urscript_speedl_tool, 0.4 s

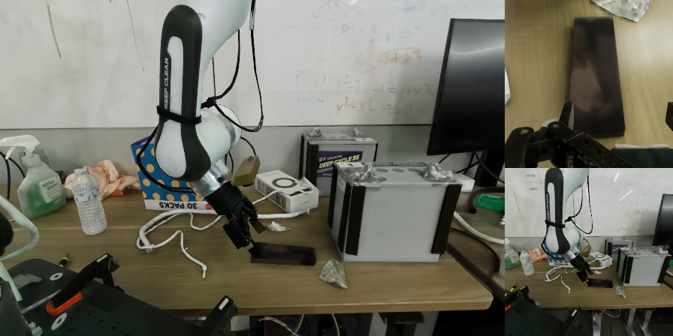R 14 375 518, 57 82 -10, -14 -2 -99, 89. Camera 425, 0 34 94, 100 1 0

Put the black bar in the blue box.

speedl(in_tool([0.001, -0.001, -0.001, -0.01, 0.00, 0.01]), a=5)
rq_move(1)
